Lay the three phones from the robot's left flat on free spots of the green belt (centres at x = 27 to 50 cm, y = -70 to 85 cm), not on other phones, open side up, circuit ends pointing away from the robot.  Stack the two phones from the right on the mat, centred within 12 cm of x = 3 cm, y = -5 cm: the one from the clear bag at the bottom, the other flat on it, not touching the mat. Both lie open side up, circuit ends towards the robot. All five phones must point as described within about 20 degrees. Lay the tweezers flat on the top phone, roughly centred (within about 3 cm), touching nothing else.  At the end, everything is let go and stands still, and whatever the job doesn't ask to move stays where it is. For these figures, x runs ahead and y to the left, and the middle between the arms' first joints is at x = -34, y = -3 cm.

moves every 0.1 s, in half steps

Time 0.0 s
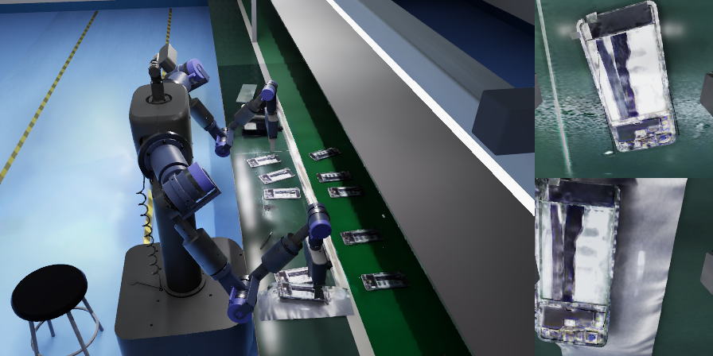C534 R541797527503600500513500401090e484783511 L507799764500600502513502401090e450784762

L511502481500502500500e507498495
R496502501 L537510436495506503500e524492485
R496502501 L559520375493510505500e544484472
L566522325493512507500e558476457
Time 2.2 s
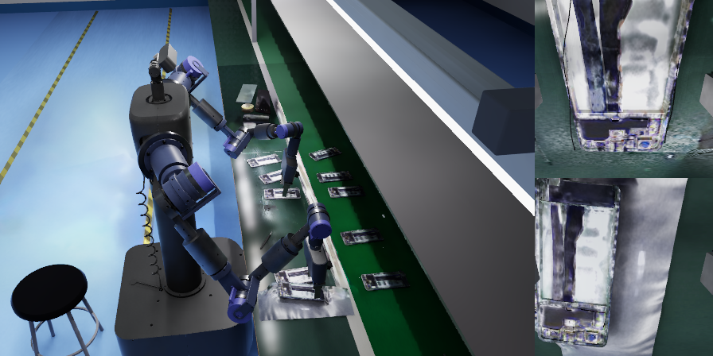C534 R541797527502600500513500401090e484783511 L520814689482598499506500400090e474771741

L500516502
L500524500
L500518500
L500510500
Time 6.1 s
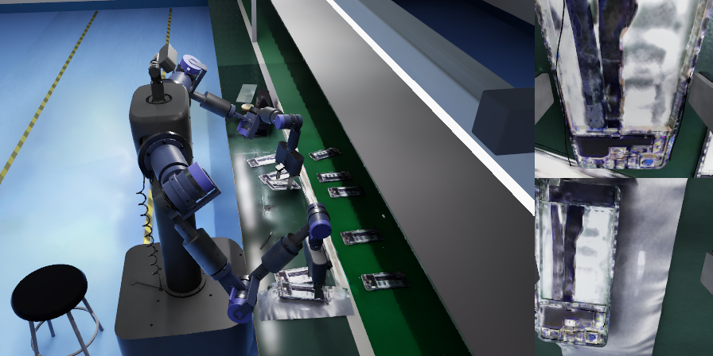C534 R541797527502600500513500401090e484783511 L519806690483599499445491583077e488753760

L523502507498502498490e499498504
L546504514495504493490e501498506
L567504523493506491490e501498510
L584504536493506489490e501496510
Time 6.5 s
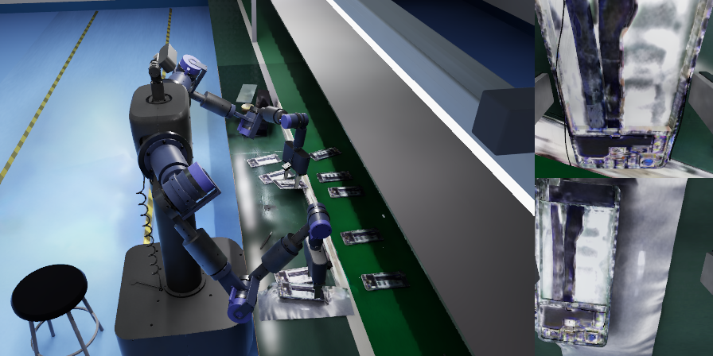C534 R541797527502600500513500401090e484783511 L530806693488599496449497586077e488752761

L596504547494508485490e500494512
L605504561496510483490e502494514
L609506573498510484490e502492514
L607506585500510482490e500492516
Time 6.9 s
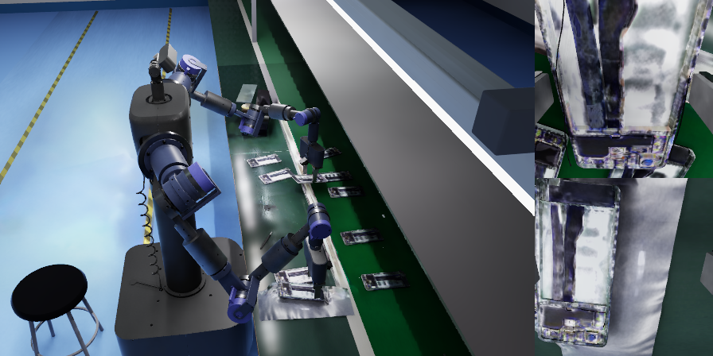C534 R541797527502600500513500401090e484783511 L554808707500600494456506590077e488751764

L604506597502512482490e500494516
L595508606506514485490e500494514
L584508608508512487490e500492514
L571508604508512487490e500494514
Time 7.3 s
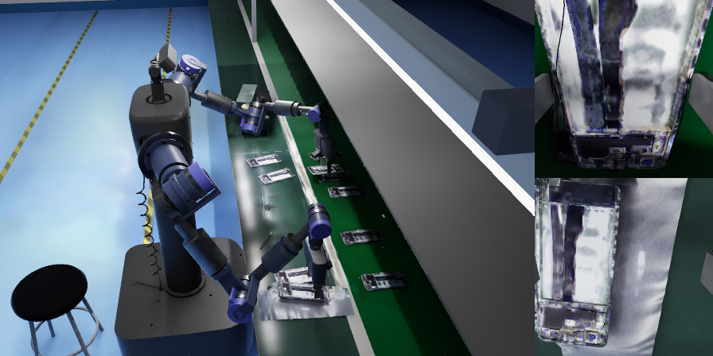C534 R541797527502600500513500401090e484783511 L574810730511599497467506594077e488750767

L557508599508512489490e498496514
L546510589509512493490e501494510
L534508573509510495490e501494506
L523504554506506497490e499498506
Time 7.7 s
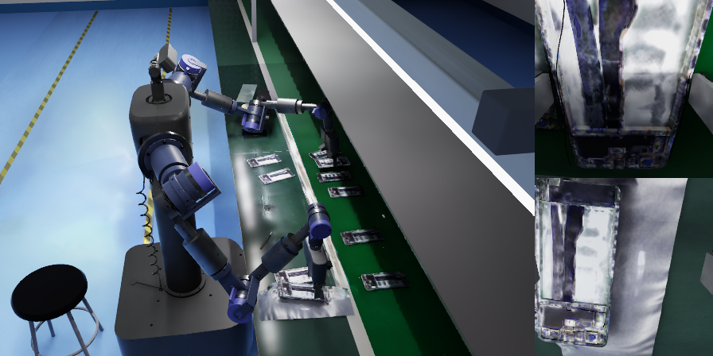C534 R541797527502600500513500401090e484783511 L583812747516599502476502597077e488749769

L512502532e499498504
L505500511e500500502
hold
hold
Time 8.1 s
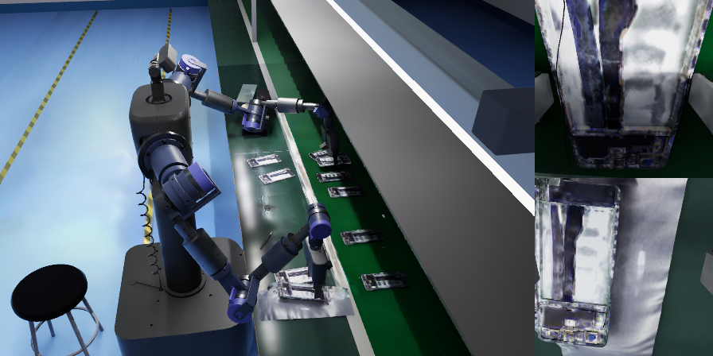C534 R541797527502600500513500401090e484783511 L584812750516599503476501597077e488748769

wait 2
L500510500
L500520502
L500522502
L500520500
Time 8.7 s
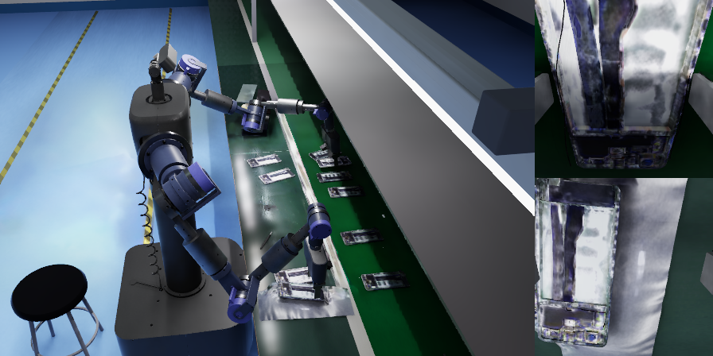C534 R541797527502600500513500401090e484783511 L584815751517599503476501597077e488749769

L500516500
L498512500
L498510500
L500506500500502500514
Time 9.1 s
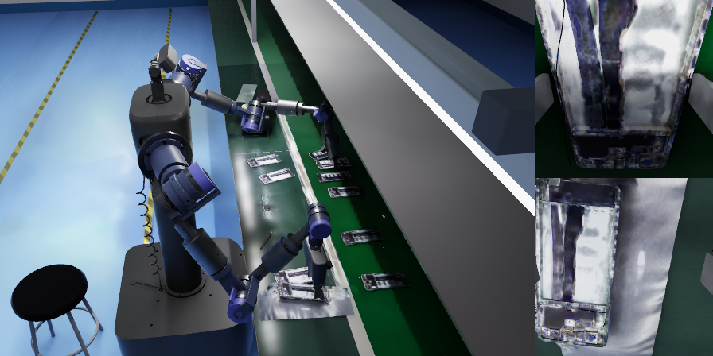C534 R541797527502600500513500401090e484783511 L584817751517599503476501597081e488750769

L500502500500502500514
hold
hold
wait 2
L500488500
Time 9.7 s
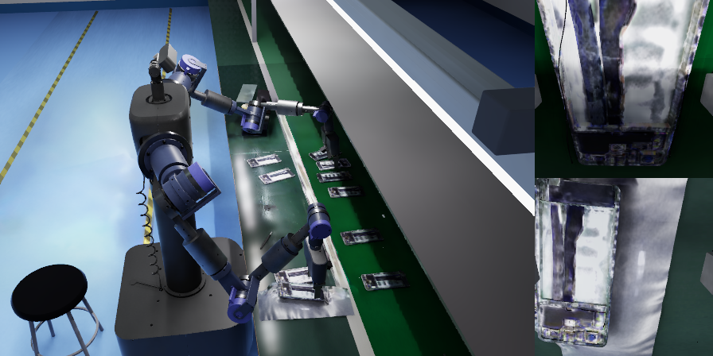C534 R541797527502600500513500401090e484783511 L584817751517599503477501597090e488750769

L500476502
L500480500
L500480498
L500474500
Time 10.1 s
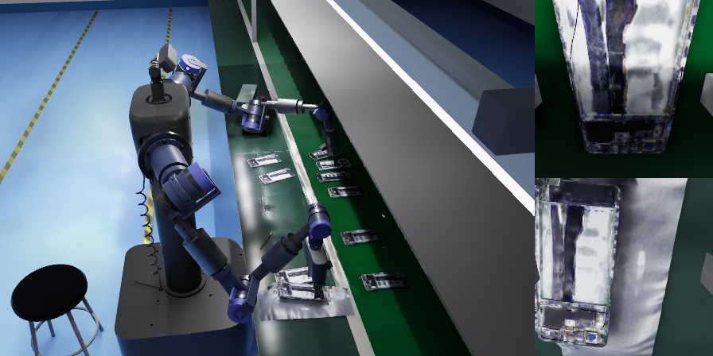C534 R541797527502600500513500401090e484783511 L584813751517599503478501598090e488749770

L502480500
L500492500
hold
hold
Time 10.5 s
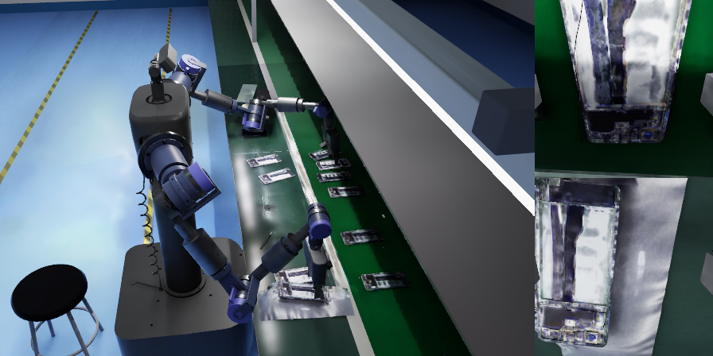C534 R541797527502600500513500401090e484783511 L584811751517599503478501598090e488748770

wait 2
L495500495498498500500e497502504
L478500483496494501500e490508511
L454500466491490505500e483514520
L428502450489488509500e474518529
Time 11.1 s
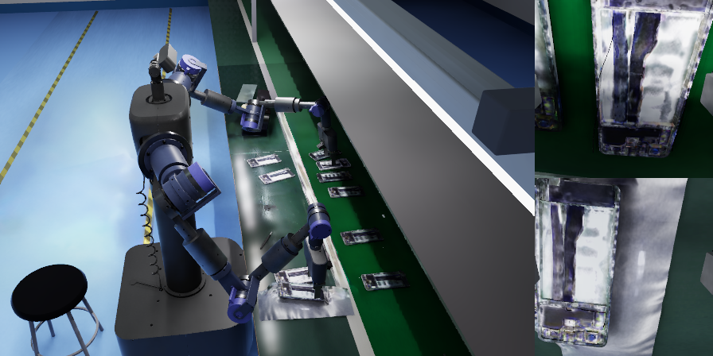C534 R541797527502600500513500401090e484783511 L577810745515599499472505596090e486750773

L403504442488488513500e467522536
L381506439490488517500e460522541
L361508441491490519500e458522545
L346506449493492521500e453522546
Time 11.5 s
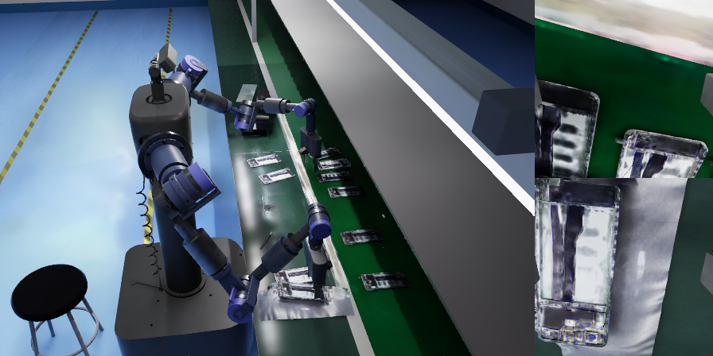C534 R541797527502600500513500401090e484783511 L550811731502600492462509592090e478755782

L340504456497492522500e456518540
L347504469501494522500e461514537
L366502480501498520500e465510532
L395500488502500514500e472506525
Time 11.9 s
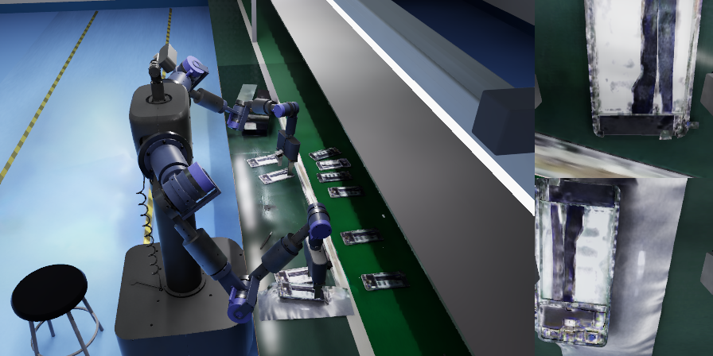C534 R541797527502600500513500401090e484783511 L519811725488599492457502590090e470757789

L438502496503500508500e484504514
L478502499e493502505
hold
hold
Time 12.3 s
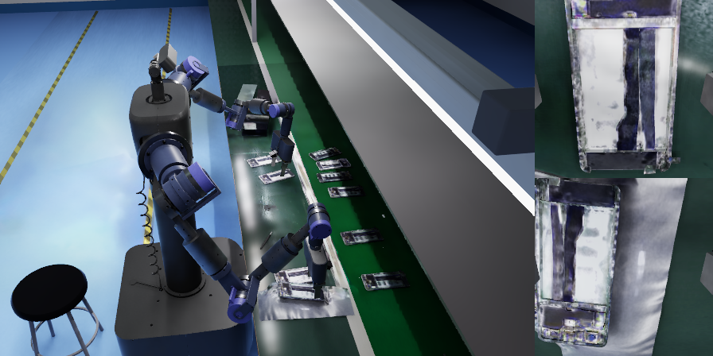C534 R541797527502600500513500401090e484783511 L514811724485599492457500590090e468758790

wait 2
L498512502
L496524501500498500500
L498520502
L500518502
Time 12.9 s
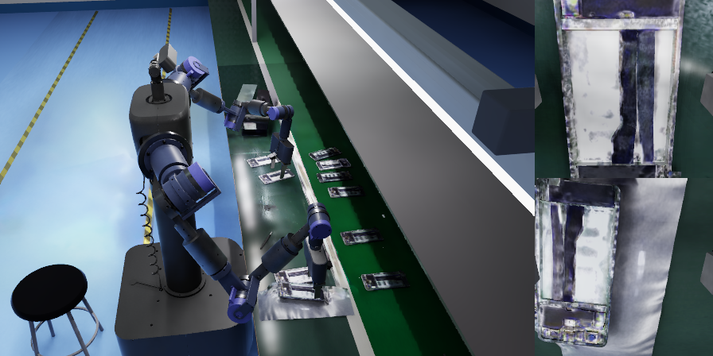C534 R541797527502600500513500401090e484783511 L513815725485599492456500590090e467759790

L500522500
L498518500
L500510500
L500508500
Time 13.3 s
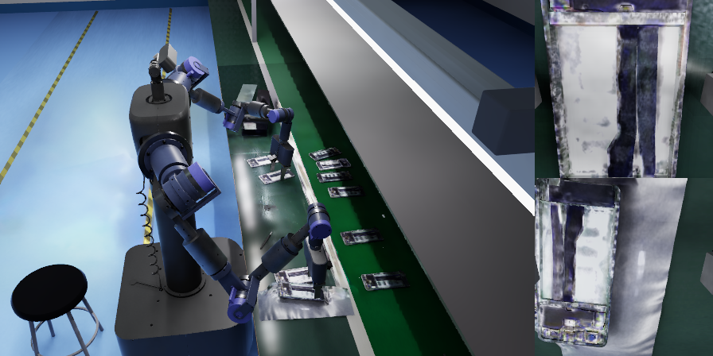C534 R541797527502600500513500401090e484783511 L513818725485599492455500589090e466759791

L500504498500500500478
L500502498500500500478
L500500500500500500492
L500500502500500500492
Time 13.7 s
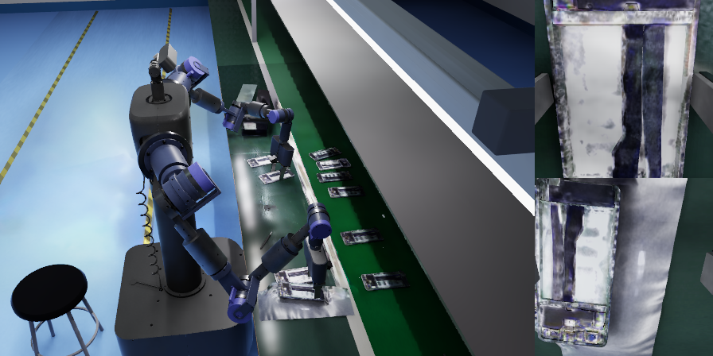C534 R541797527502600500513500401090e484783511 L513818725485599492455500589077e466760791

L500500500500500500492
L500488500
L500476500
L500480500
L502480500500492500490
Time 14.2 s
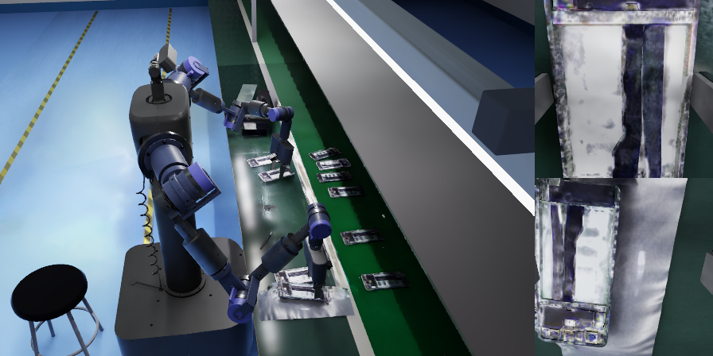C534 R541797527502600500513500401090e484783511 L513815725485599493455499589077e467759790

L500474500502482500490
L500472500504480501490
L500476500502484502490
L500488500507452505490
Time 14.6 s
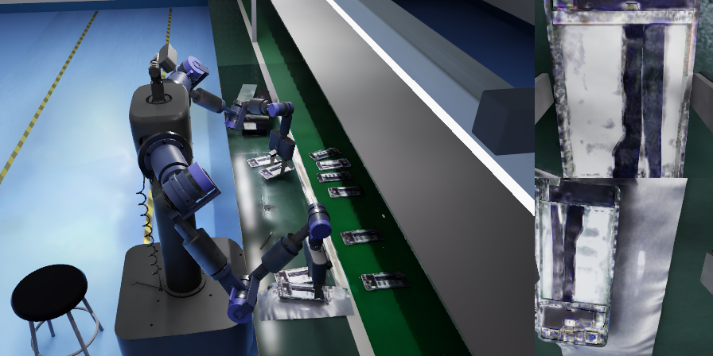C534 R541797527502600500513500401090e484783511 L513810726485599493438496578077e467759790

L500498500513418506490
L500500498513412506490
L500500500513412506490
L500500500513412506490
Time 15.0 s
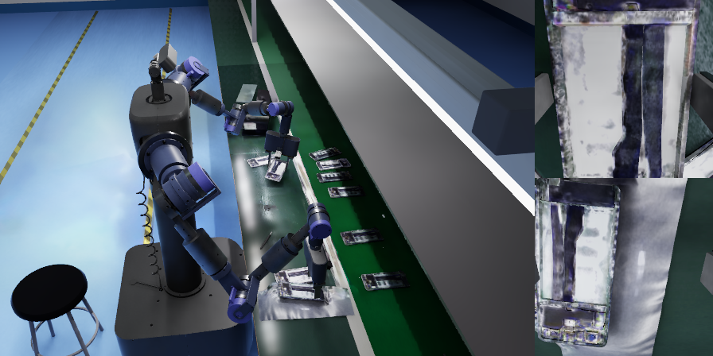C534 R541797527502600500513500401090e484783511 L514809725485599493403487519077e466763786

L498500498513412508490
L498500498507452505490
L500500498500494500490
hold
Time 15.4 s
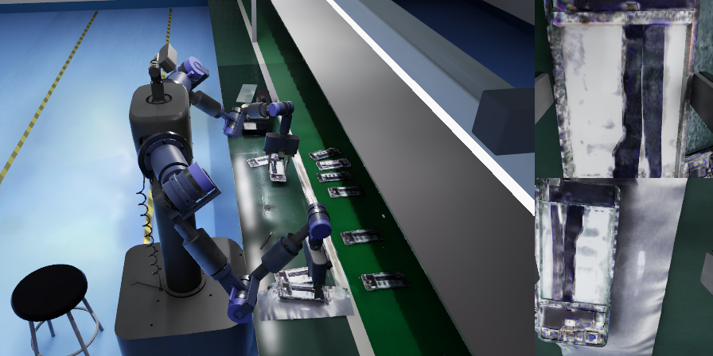C534 R541797527502600500513500401090e484783511 L513809725485599493402484489077e465765783

hold
hold
L515500508502492498490e502498500
L554500532503468494490e504494503
L602498564504440488490e507490507
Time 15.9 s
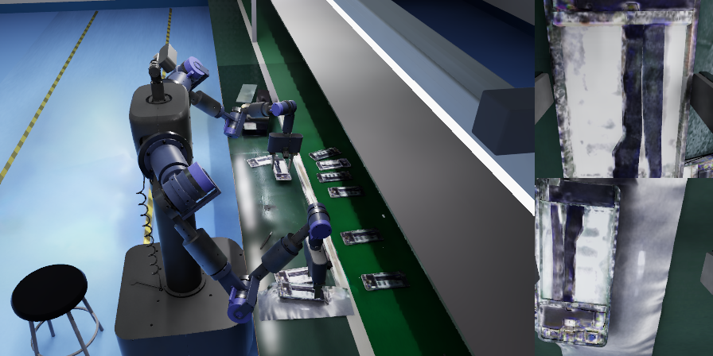C534 R541797527502600500513500401090e484783511 L522810730489599492405487472077e466765784

L638494601504418484490e511486510
L653494638504404482490e515482512
L648494670502396482490e514480514
L630496689502394484490e515480512
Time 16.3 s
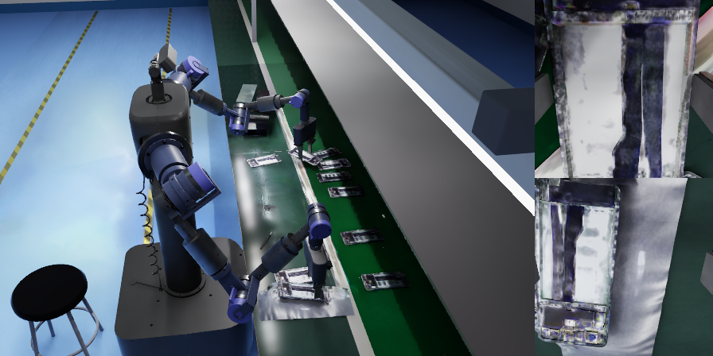C534 R541797527502600500513500401090e484783511 L553809762508600494450499414077e468761786

L601500693502398488490e517480510
L568506681499410490490e513482512
L541510655499424492490e509486509
L523512616501444494490e507488507
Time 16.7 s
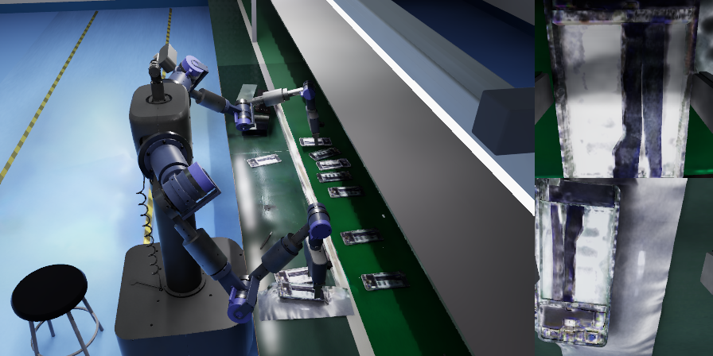C534 R541797527502600500513500401090e484783511 L567811799516599503512501401077e471758788

L509508568501470496490e503494505
L503502525500490500490e502498502
hold
hold
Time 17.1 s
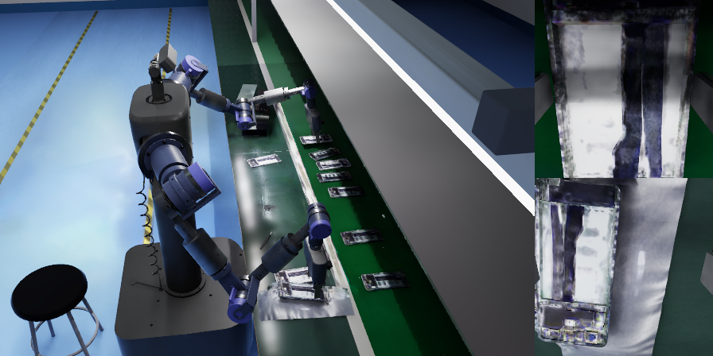C534 R541797527502600500513500401090e484783511 L568812805516599504521501402077e472757789

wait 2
L500510500
L500522500
L500524498
L500522500
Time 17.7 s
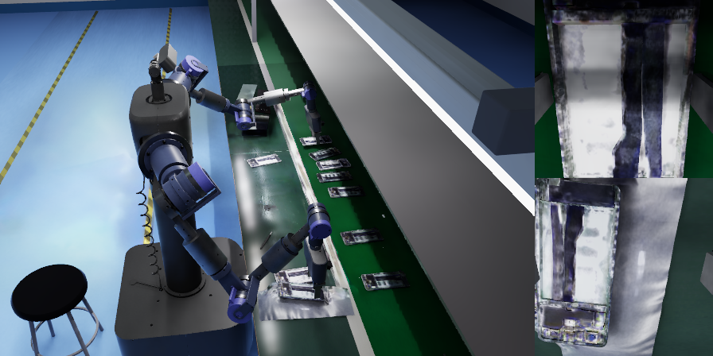C534 R541797527502600500513500401090e484783511 L568815805516599504522501402077e471757789

L500518500
L500510500
L500508500
L500508500
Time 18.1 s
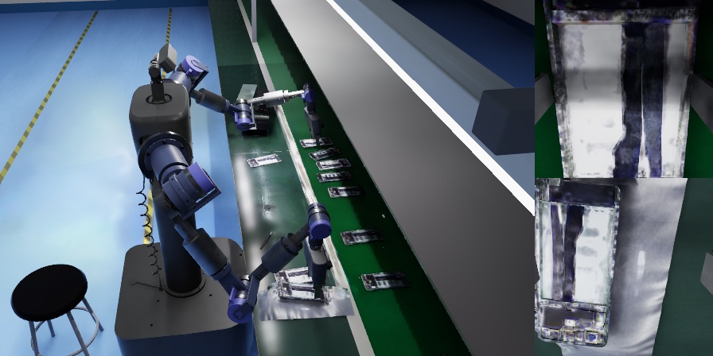C534 R541797527502600500513500401090e484783511 L568818805516599504522501402077e471758788

L500506500500500500514
L500502498500500500514
hold
hold
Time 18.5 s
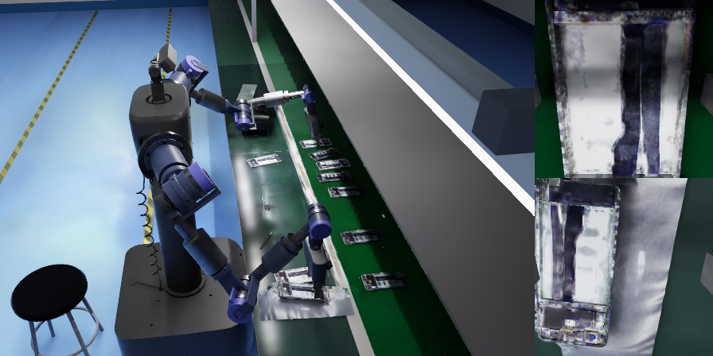C534 R541797527502600500513500401090e484783511 L568818805516599504522501402090e471758788

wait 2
L500488502
L500476500
L500480500
L502480500502512500500
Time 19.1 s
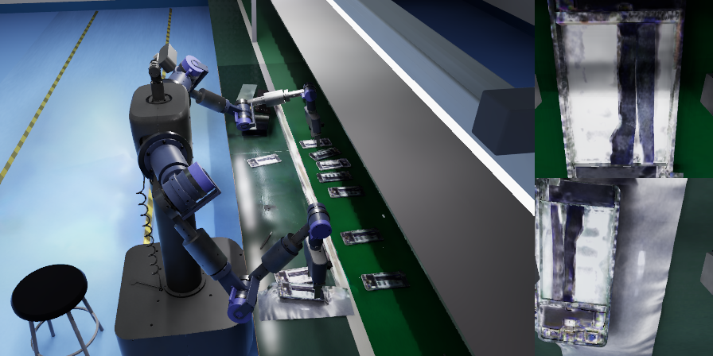C534 R541797527502600500513500401090e484783511 L568815805516599504520501402090e471758789

L500474500504526501500
L500478500504522501500
L500490500508546501500
L500498500512576502500
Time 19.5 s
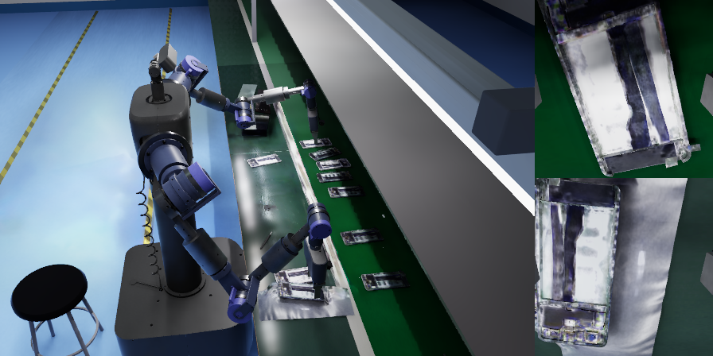C534 R541797527502600500513500401090e484783511 L568812804517599504487507401090e471755791

L500500502514580504500
L500498502516580504500
L500498502514582502500
L500500502514582502500
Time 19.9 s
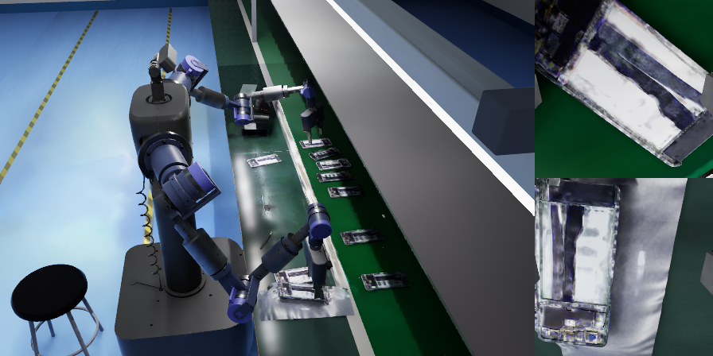C534 R541797527502600500513500401090e484783511 L568811804517598504429515431090e470753795

L500500500516580504500
L500500500516580504500
L500500502508544501500
hold
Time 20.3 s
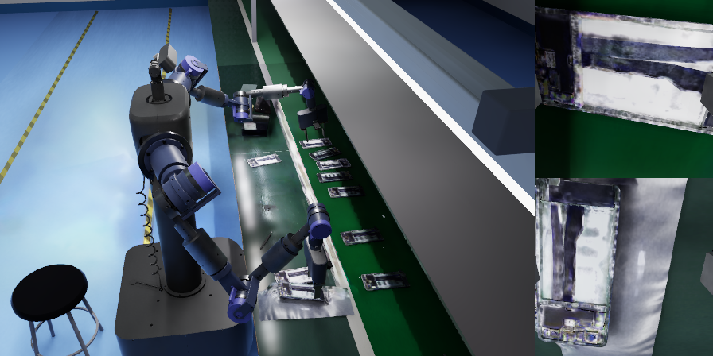C534 R541797527502600500513500401090e484783511 L568812804517598505407518469090e469750798

hold
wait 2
L495500493500504502500e498500502
L479500475499520504500e487506506
L458500452499540506500e472512514
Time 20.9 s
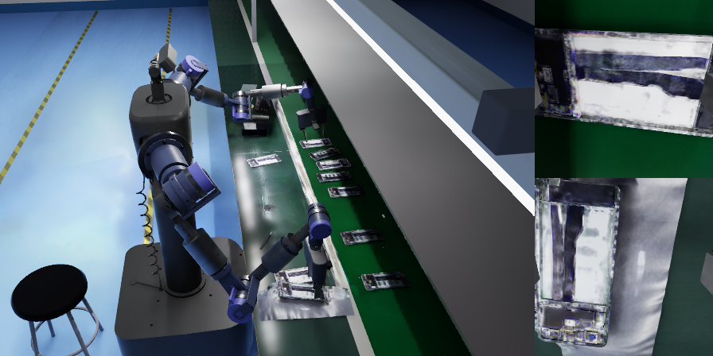C534 R541797527502600500513500401090e484783511 L565811800516599502403517480090e467751799

L433504430501556508500e461516523
L409506415501570510500e450516527
L384508405500580514500e446514529
L364508405500586516500e443512531
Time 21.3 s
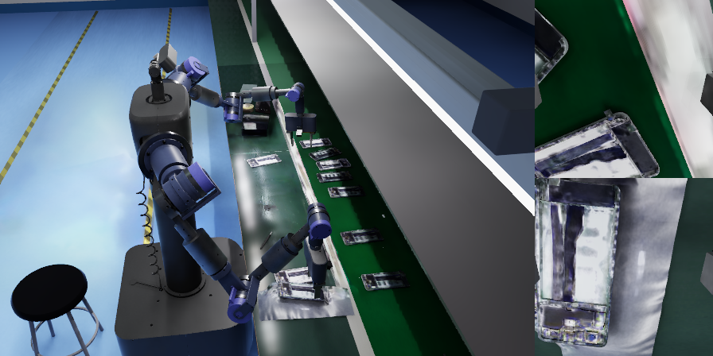C534 R541797527502600500513500401090e484783511 L544812780507600496407508536090e457754805

L347508407498588518500e441510530
L340504416496586518500e444506529
L344502432494580517500e448502527
L360498449494568515500e457500522
